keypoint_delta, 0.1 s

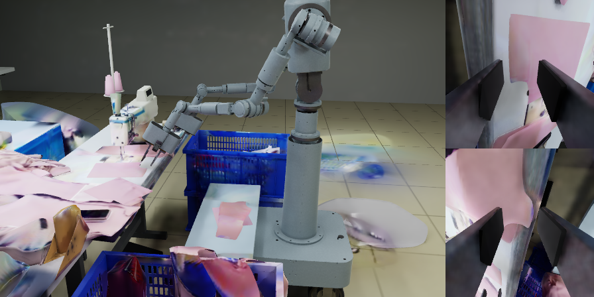R -257 721 2078, -50 86 -2, 86 50 3, 41. L -348 720 1812, -53 85 1, -85 -53 1, 39. Base. Head 0 47. Camera 1088, 0 34 94, 100 0 0

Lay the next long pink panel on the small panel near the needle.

R500500500504502500496498500 L521467479496497501503502501
